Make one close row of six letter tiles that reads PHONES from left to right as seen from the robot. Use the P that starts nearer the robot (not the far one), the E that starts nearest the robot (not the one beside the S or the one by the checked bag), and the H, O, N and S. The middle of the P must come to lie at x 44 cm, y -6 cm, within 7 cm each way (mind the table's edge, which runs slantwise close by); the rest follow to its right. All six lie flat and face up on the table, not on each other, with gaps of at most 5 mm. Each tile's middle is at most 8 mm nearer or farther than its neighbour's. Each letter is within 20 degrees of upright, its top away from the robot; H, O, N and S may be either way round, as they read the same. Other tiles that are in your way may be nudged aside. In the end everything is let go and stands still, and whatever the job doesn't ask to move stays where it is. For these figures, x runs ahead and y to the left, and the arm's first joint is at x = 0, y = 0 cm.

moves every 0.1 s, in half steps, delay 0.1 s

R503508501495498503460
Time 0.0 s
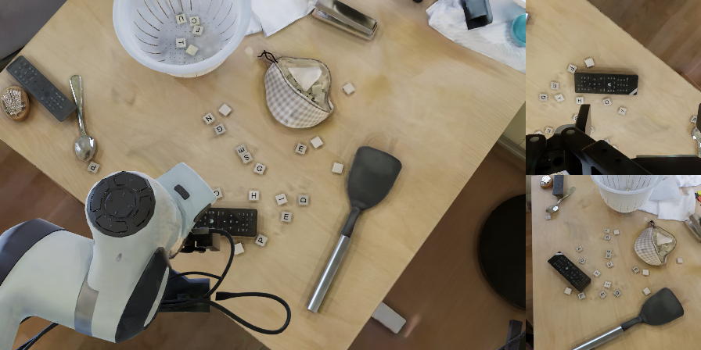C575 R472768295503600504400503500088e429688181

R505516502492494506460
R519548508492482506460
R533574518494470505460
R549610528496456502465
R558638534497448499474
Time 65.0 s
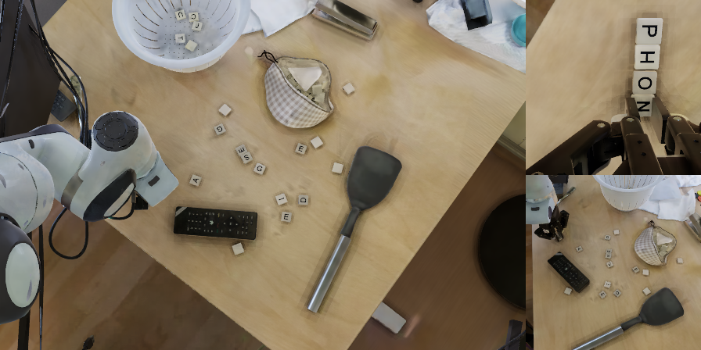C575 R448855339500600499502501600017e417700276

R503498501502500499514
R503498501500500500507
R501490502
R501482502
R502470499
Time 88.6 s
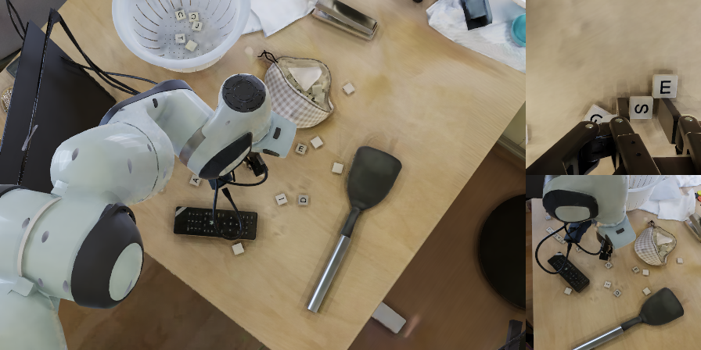C575 R497855355500600499456501590031e443712287

hold
R503498501502500499495
R504498500502500499495
R504498500501500497491
R504498500501500497494
R504498500499500498495
R504500500
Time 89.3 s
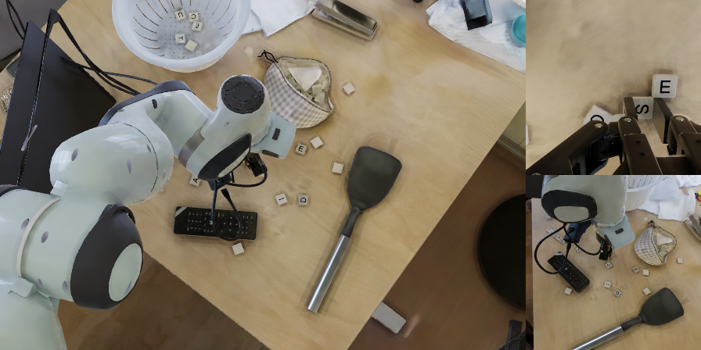C575 R497855355500600500456500590021e443711287

R504500500
R504500500
R504498500
R504500500
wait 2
R502500504500498500479
R502500504500498500479
R502498504500498500482
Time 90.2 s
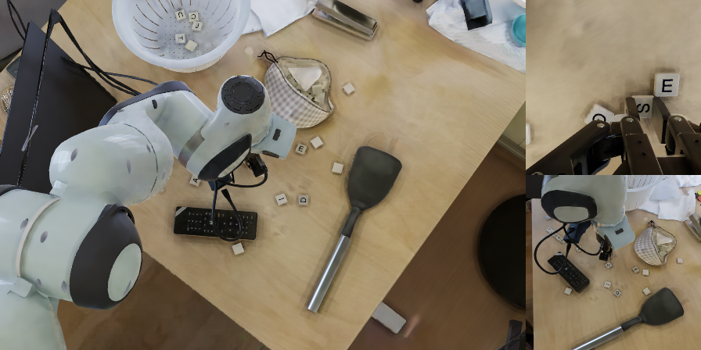C575 R498855354500600500456500590018e443711287

R502496504500500500482
R502488504500500500482
R502480504
R499468503
R497458504
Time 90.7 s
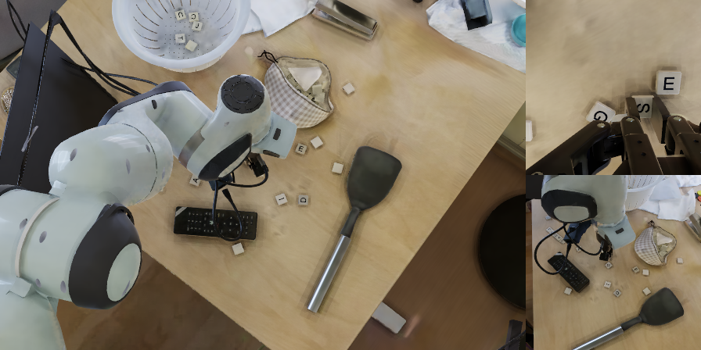C575 R498855354501600499456501590018e443711286

R487448500501502502490
R476444491500506504490
R441456473500518504490
R411470456500530504490
R373482436500542504490
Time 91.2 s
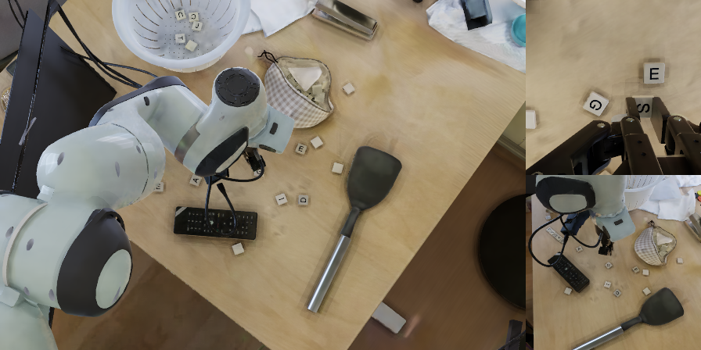C575 R494848354502600500462501593018e439706283

R348486426502550504490
R348490426504550503490
R358490428504550503490
R390498439504542503490
R416508449505534502490
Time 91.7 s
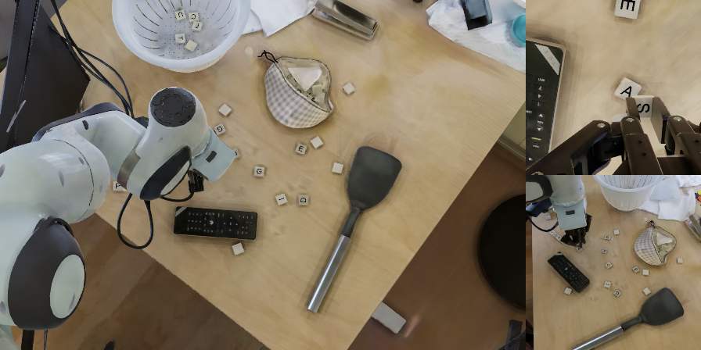C575 R468849344502600498490503600018e428700278

R448514465506524504490
R471518476506518504490
R485514487504512505490
R492512497504508503490
R496510502504506503490
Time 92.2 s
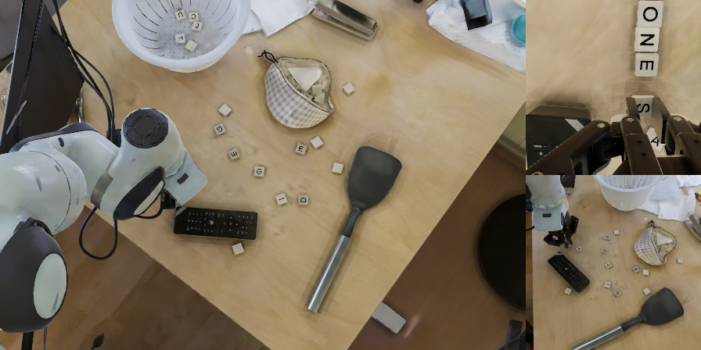C575 R462852339501600498500502600018e425698276

R497512504
R500514504
R500514504
R500512504
R501510506
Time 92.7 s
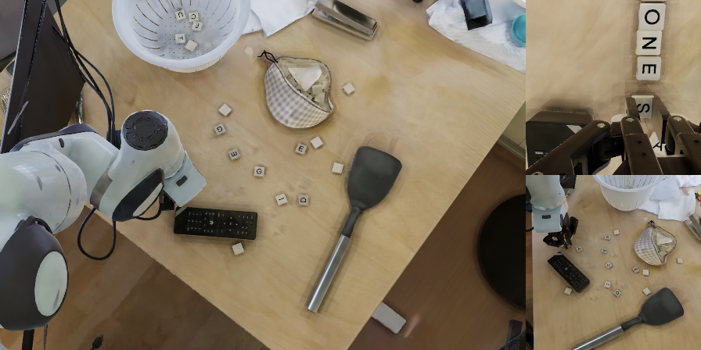C575 R461854338501600498501502600018e425699276

R501508506
R501508506
R501506506
R503504505
R502502504
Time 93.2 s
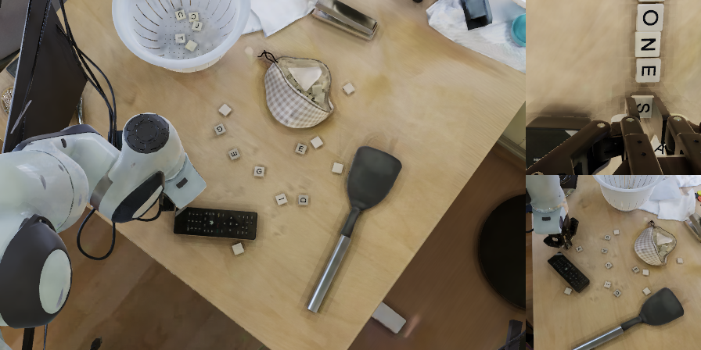C575 R461855338500600499503501600018e425699277

R500500504
R500500504
R500500504
hold
hold
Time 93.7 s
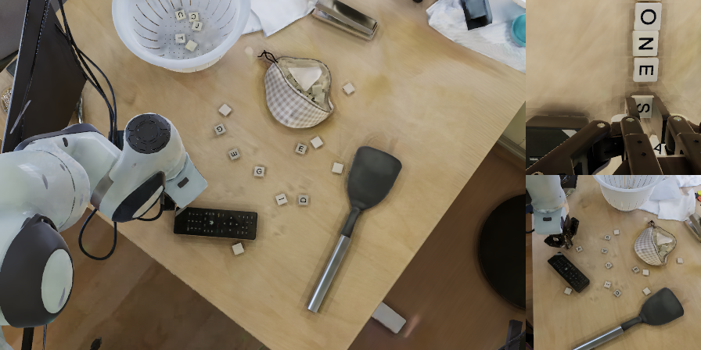C575 R461855339500600500502500600018e426700277

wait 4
R496500500
R491500500
R485500501
R480500500
R480500500
R482500500
R487498500
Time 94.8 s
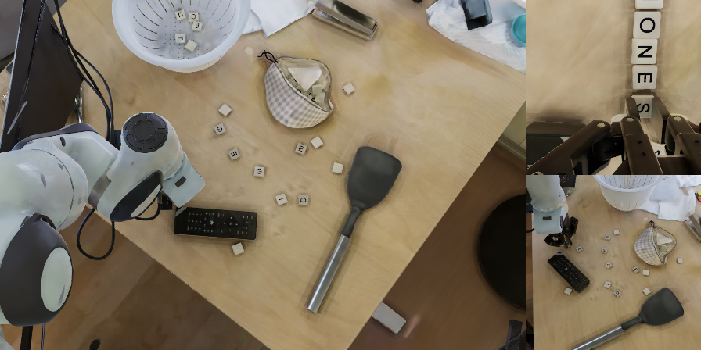C575 R459855339500600500501500600017e425700277

R490498498
R492498497
R493498499
R493498499
R495498498
R496498497
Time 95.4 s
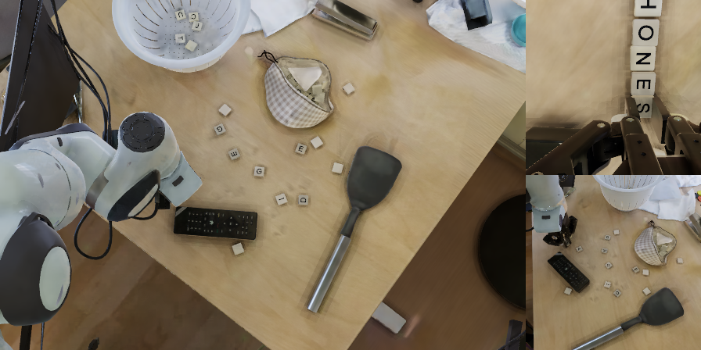C575 R458855340500600500501500600017e425700277

R500498496
R505498496
R505498496
R504500494
R502500495
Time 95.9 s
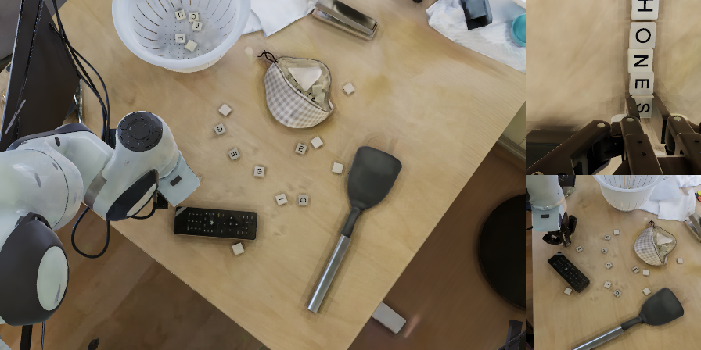C575 R458855340500600500503500600017e424700277

R498500496
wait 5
R502496499
R500494500
R500494500500498500514
R500492500500498500514
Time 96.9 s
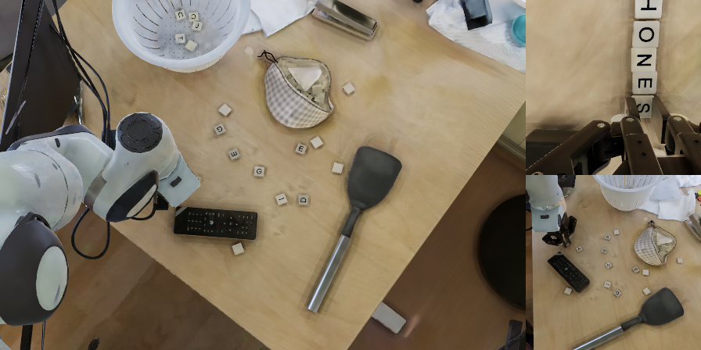C575 R458855339500600500502500600017e424700277

R499492498500498500514
R499492498500498500507
R499484498
R497476499
R497462499
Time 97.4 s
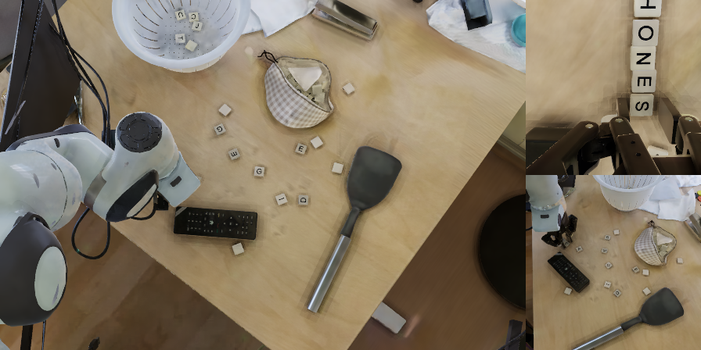C575 R459854340501600500502500600032e424699276

R494450496
R490430494
R485414492
R475392490498500505500
R465374488497500508500
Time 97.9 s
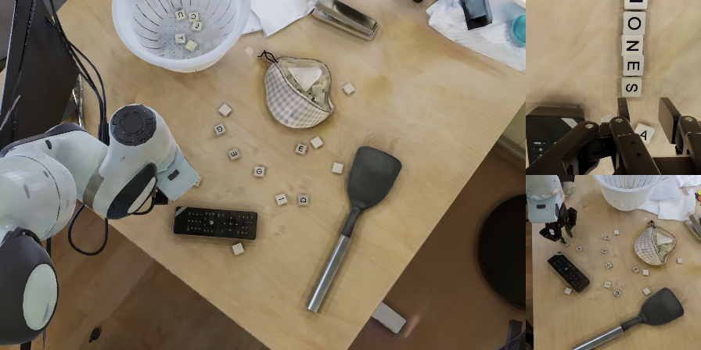C575 R460844341504600501501499600032e424693269

R454368486497500508500
R448366485497500508500
R449380482499500507500
R453394480499502507500
R465424481497502508500
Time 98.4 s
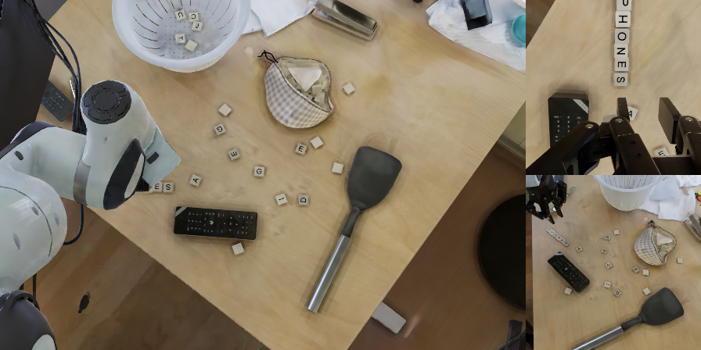C575 R452822342503600501501499600032e428684253

R476446482496502506500
R489470485
R496484486
R499490489
R500492491
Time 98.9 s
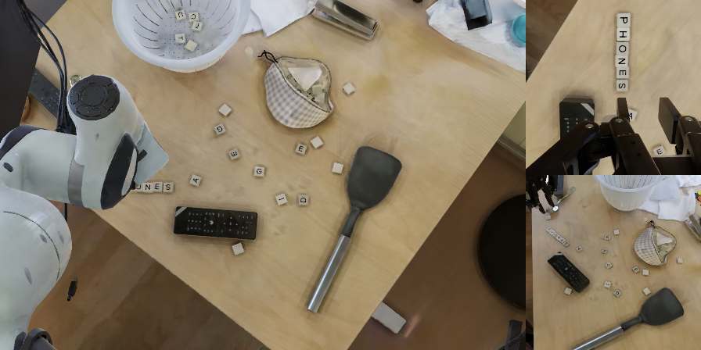C575 R449816340500600501502499600032e432681246

R501492493
R501490493
R500490496
R500490500
R501492502
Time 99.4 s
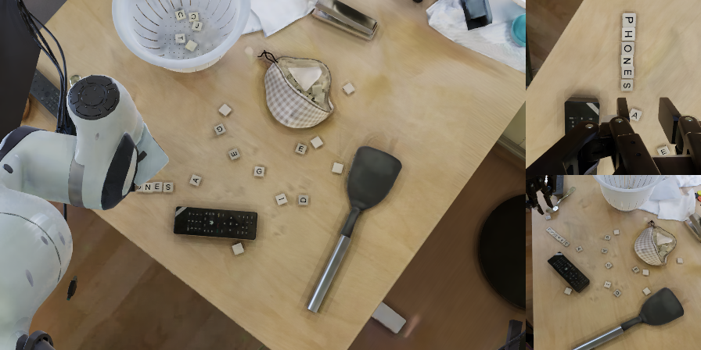C575 R449816339500600500502500600031e432681245

R502496504
R502498504
R502500504
hold
hold
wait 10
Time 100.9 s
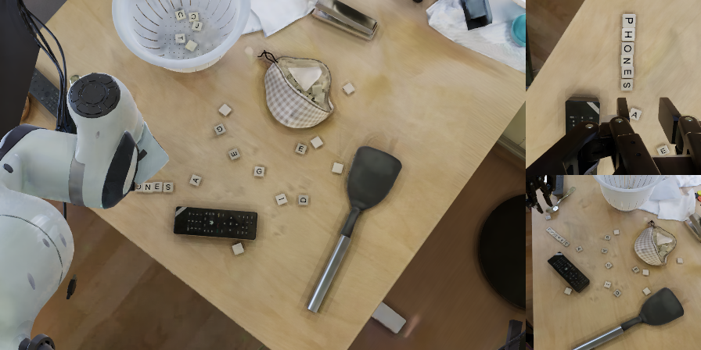C575 R449815339500600500502500600031e433680244

hold
hold
hold
hold
hold
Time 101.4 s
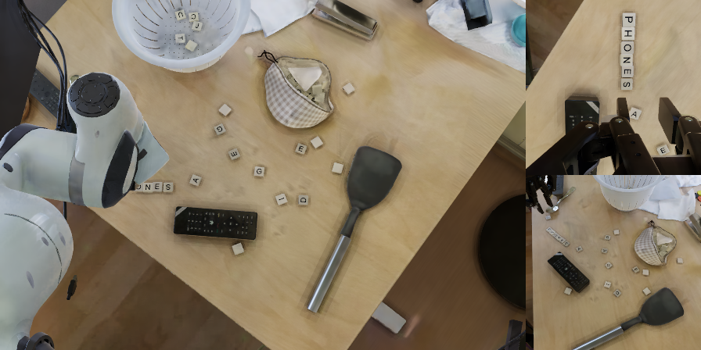C575 R450815339500600499502501600031e432681245

hold
hold
hold
hold
hold
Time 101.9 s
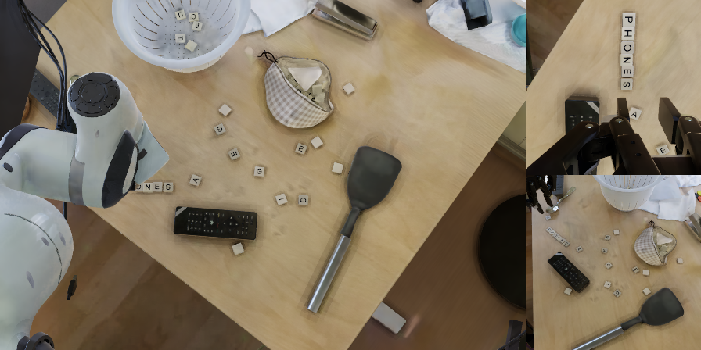C575 R450815339500600499502501600031e432681245

hold
hold
hold
hold
hold
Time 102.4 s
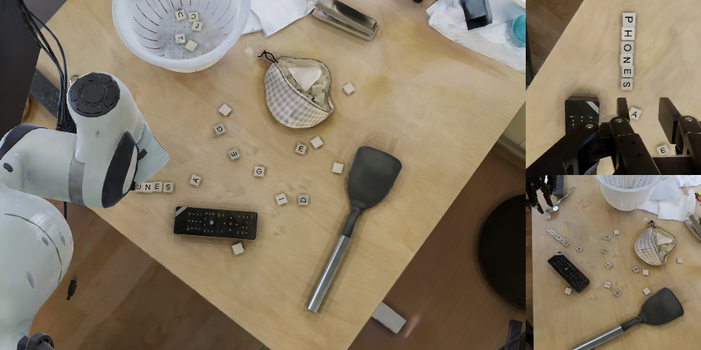C575 R450815339500600499502501600031e432681245

done
